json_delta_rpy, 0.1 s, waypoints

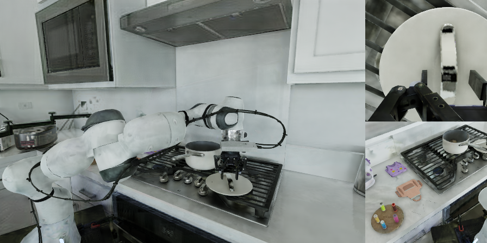R -290 -638 88, -2 4 -100, 58 81 2, 58. Camera -811 -56 465, 82 -54 -17, -55 -84 -1

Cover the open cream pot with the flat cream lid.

{"arm": {"position": {"x": 7.8, "y": -4.4, "z": -4.4}, "rotation": {"roll": -2.1, "pitch": -1.0, "yaw": -0.7}}}
